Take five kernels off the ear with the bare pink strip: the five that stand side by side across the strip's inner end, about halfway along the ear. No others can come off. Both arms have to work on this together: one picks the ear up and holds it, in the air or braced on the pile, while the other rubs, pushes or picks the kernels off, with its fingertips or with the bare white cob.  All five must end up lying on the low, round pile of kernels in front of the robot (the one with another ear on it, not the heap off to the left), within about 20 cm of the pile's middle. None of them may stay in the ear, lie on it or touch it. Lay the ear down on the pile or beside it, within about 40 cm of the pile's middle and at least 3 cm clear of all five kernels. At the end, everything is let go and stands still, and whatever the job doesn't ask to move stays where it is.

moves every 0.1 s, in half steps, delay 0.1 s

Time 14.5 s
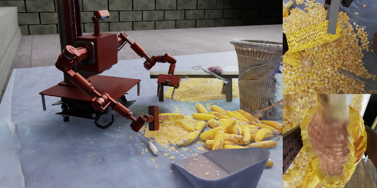C520 R536700684544536582498409541059e442643630 L542668702475570433406499534093e524623810

hold
R498498494490492496490
R494496488480484492490
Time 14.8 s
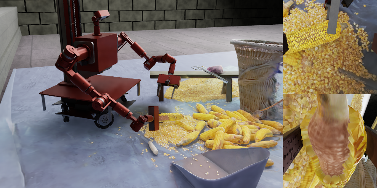C520 R536700684543537582496410543059e442643630 L542668702475570433406499534093e524623810

R488494480466474486490
R482494472456466482490
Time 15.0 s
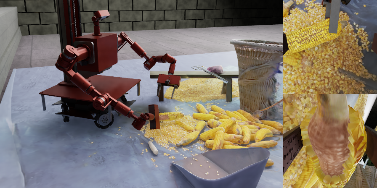C520 R534699682537545581487416552059e443642629 L542668702475570433406499534093e524623810

R480494466450462478490
R480494462444458478490
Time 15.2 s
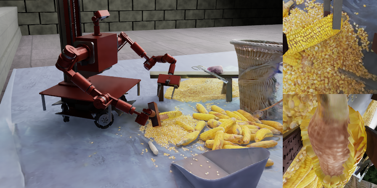C520 R532698678530557577473428564059e444641627 L542668702475570433406499534093e524623810

R476494460446456476490
R476494460450454474490
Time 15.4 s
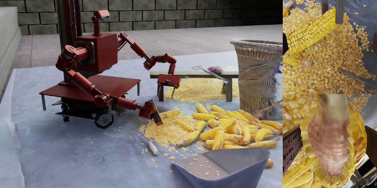C520 R530697674523569568456445571059e445641626 L542668702475570433406499534093e524623810

R470500458456452472490
R468502456462450472490
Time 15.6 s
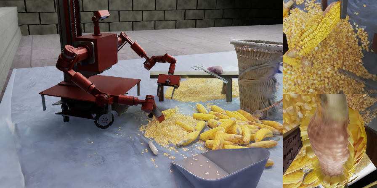C520 R527697670519578560437463569059e445640624 L542668702475570433406499534093e524623810

R462506454468446472490
R460508454472444472490
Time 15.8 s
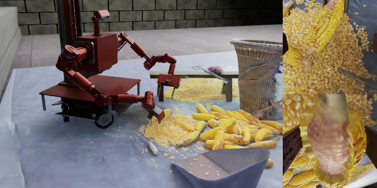C520 R523698666516583553421479558059e444641621 L542668702475570433406499534093e524623810

R454512450480440472490
R450514450486436472490
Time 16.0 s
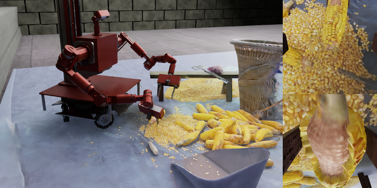C520 R518698661514586550408492539059e441642617 L542668702475570433406499534093e524623810

R448518448488436474490
R446518448490436474490
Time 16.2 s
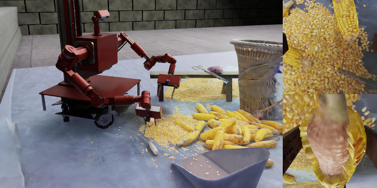C520 R513700655510587548401503515059e438643613 L542668702475570433406499534093e524623810

R446518448490434474490
R446518448490434474490
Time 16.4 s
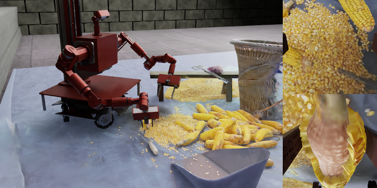C520 R508702651508588548401511496059e436644610 L542668702475570433406499534093e524623810

R456526456492448478490
R464538466494460484490
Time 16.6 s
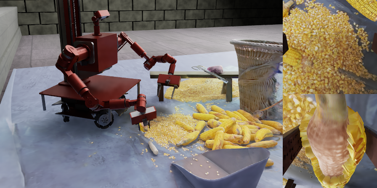C520 R502704645505589546408522468059e432644605 L542668702475570433406499534093e524623810

R480550482496480492490
R494556496
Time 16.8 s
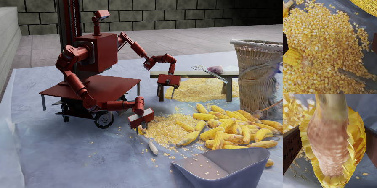C520 R500709642504590544412524459059e430645604 L542668702475570433406499534093e524623810

R498544500
R500530502
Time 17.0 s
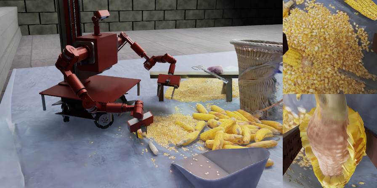C520 R499715642504590544412524459059e429646604 L542668702475570433406499534093e524623810

R500516500
R498506500
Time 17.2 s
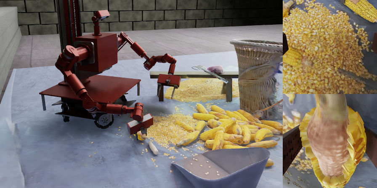C520 R499717642504590544412524459059e429647605 L542668702475570433406499534093e524623810

R498502500
hold
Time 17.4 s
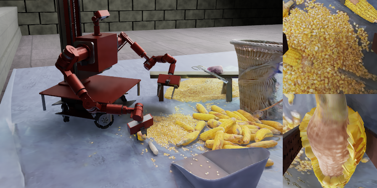C520 R499717642504590544412524459059e429647605 L542668702475570433406499534093e524623810

R500500502500500500519
R500500500500500500519
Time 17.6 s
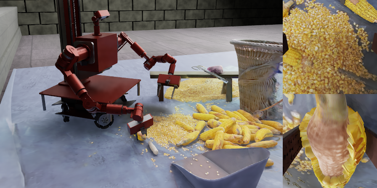C520 R499716642504590544412524459063e429647605 L542668702475570433406499534093e524623810

R500500500500500500514
hold
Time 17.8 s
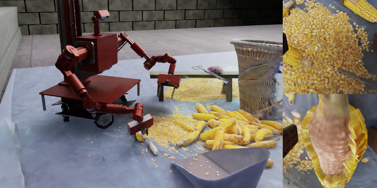C520 R499716642504589545412524459078e429647605 L542668702475570433406499534093e524623810

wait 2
R496478498
R494456496
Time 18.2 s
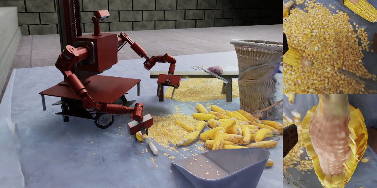C520 R499715643504589545412525459078e429646604 L542668702475570433406499534093e524623810

R492434496488502498500
R490422490474504494500
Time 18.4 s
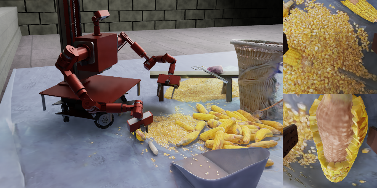C520 R498708642505591542411523460078e429646603 L542668702475570433406499534093e524623810

R490424488458506490500
R490430488450510488500
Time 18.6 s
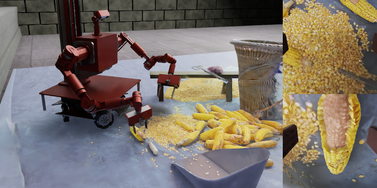C520 R497700640509596528411520459078e429645602 L542668702475570433406499534093e524623810

R494448492462508490500
R496466496474504494500
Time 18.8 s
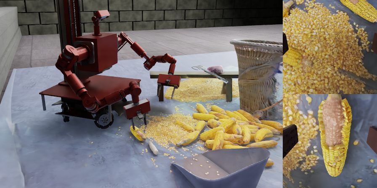C520 R497693640513598513411518459078e431644602 L542668702475570433406499534093e524623810

R498484498488502498500
R500494498
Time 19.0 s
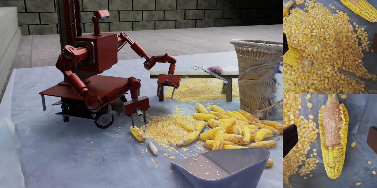C520 R496691640514599507410516459078e433643603 L542668702475570433406499534093e524623810

hold
hold
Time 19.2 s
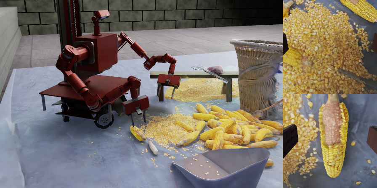C520 R496692640514599507410516459078e433643603 L542668702475570433406499534093e524623810

hold
hold
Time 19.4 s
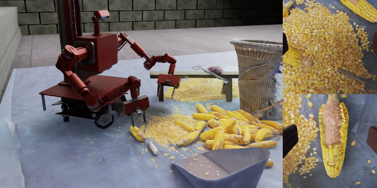C520 R496692640514599507410516459078e433643603 L542668702475570433406499534093e524623810

hold
hold
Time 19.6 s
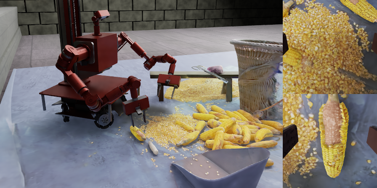C520 R496692640514599507410516459078e433643603 L542668702475570433406499534093e524623810

hold
hold
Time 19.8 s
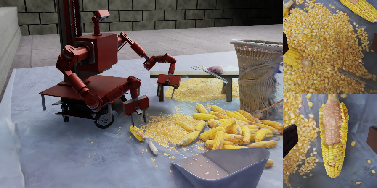C520 R496692640514599507410516459078e433643603 L542668702475570433406499534093e524623810

hold
hold
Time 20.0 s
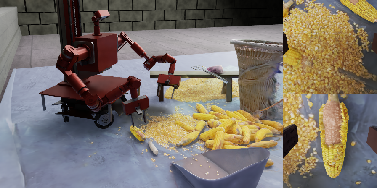C520 R496692640514599507410516459078e433643603 L542668702475570433406499534093e524623810

hold
hold
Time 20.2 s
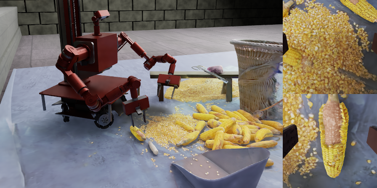C520 R496692640514599507410516459078e433643603 L542668702475570433406499534093e524623810

done
